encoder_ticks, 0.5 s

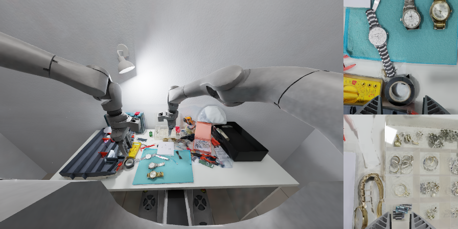R joints 13 6 -130 -51 60 -37 44, 372 43 52, 18 8 -98, 98 3 19, 21. L joints -59 56 155 -131 -50 48 -43, 129 269 139, 0 0 -100, -100 -4 0, 48. Base. Camera -238 24 585, 86 0 -50, 0 -100 0
2197,2118,572,1472,2734,1632,2549,21,1379,2682,3809,561,1482,2591,1561,48,0,0,2048

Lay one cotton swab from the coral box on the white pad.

2271,2004,586,1295,2811,1541,2487,8,1379,2682,3809,561,1482,2591,1561,49,0,0,2048
